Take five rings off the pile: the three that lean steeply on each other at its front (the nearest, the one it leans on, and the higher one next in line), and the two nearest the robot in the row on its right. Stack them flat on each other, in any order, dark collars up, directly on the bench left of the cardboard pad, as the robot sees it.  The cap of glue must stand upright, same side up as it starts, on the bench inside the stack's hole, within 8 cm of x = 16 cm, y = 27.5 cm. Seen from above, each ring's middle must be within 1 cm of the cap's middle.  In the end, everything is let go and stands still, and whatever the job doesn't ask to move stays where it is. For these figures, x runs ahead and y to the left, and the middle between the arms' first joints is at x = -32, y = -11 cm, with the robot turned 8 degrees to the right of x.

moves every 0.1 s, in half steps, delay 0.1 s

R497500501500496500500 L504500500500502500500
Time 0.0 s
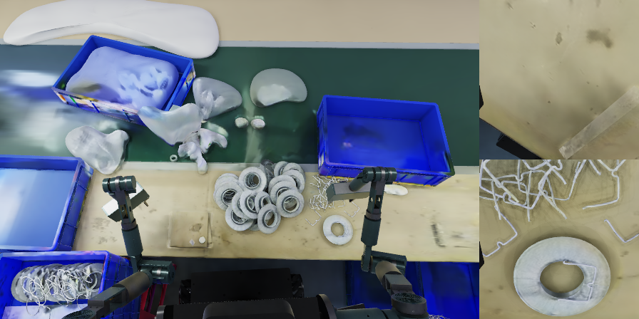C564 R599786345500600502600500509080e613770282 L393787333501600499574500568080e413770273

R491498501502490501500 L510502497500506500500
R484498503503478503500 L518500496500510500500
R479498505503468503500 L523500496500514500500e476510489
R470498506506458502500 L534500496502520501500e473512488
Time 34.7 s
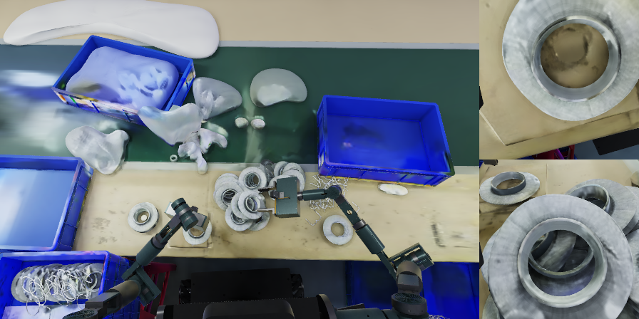C564 R517782343409542504507506600080e635765275 L450796321501600501593500462080e402773270

R526514499500500506500 L503526497
R511506500 L498512499
Re493506495
Re491506496
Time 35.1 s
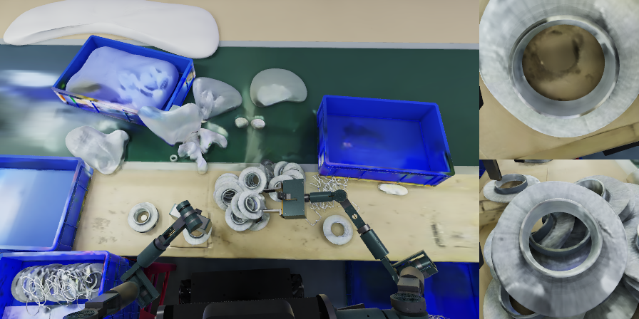C564 R522784344407537505507506600080e637767270 L451801321500600500591500460080e401774269

hold
hold
hold
R492504499499500497500 L501504498
R483506500498500495500 L499508497
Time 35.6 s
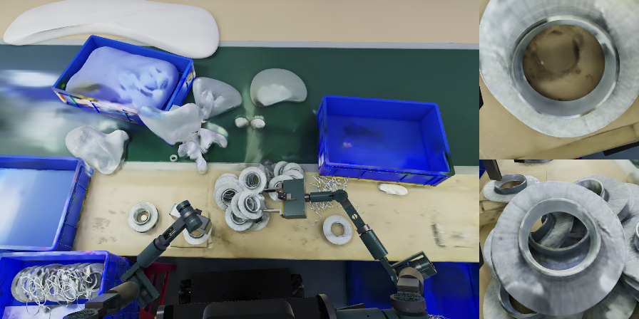C564 R522784344407538505508506600080e636767270 L451801321500600500592500460080e401774268

R465508502496500488500 L500516496
R451512501494498483500 L498524493
R455520500497498486500 L498524493
R460526500497498490500 L499522497
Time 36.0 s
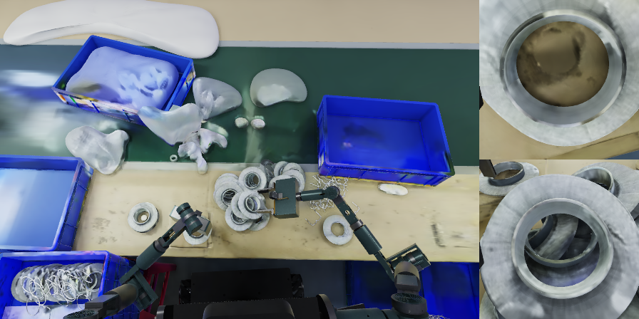C564 R514787344411546503508509599080e632766275 L451805320501600500592500460080e400775267

R473524498 L500518500
R485520499 L500514500
R492514499 L500508500
R494508500 L501506498
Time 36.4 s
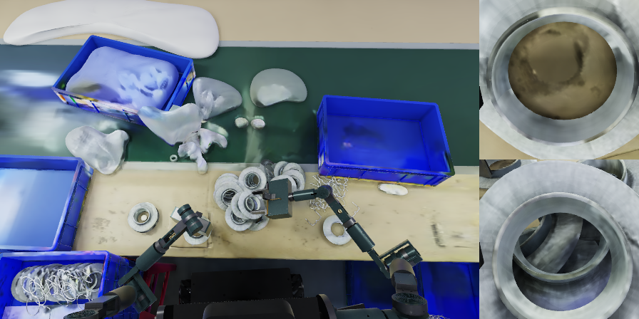C564 R510792344413549502507510599080e627767278 L451808320500600500592500460080e399776265

R496506499
hold
hold
hold
